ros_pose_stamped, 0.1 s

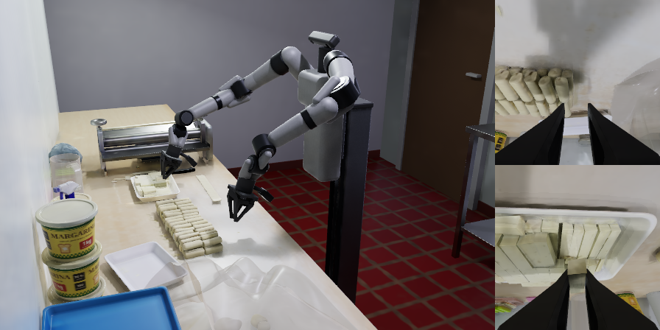R 564 -254 78, 40 5 -91, -5 100 3, 16. L 448 291 119, 34 5 -94, -12 99 0, 26. Camera 927 1694 837, -33 -88 -34, -94 35 0
right_pose: {position: {x: 0.5643, y: -0.2541, z: 0.0776}, orientation: {x: -0.019, y: 0.978, z: 0.020, w: 0.207}}
right_gripper: {position: 0.0158}
left_pose: {position: {x: 0.4477, y: 0.2907, z: 0.1194}, orientation: {x: -0.059, y: 0.983, z: 0.013, w: 0.175}}
left_gripper: {position: 0.0258}

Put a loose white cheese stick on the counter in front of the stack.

right_pose: {position: {x: 0.5636, y: -0.2589, z: 0.0819}, orientation: {x: -0.020, y: 0.978, z: 0.014, w: 0.206}}
right_gripper: {position: 0.0105}
left_pose: {position: {x: 0.4477, y: 0.2906, z: 0.1195}, orientation: {x: -0.059, y: 0.983, z: 0.013, w: 0.175}}
left_gripper: {position: 0.0271}
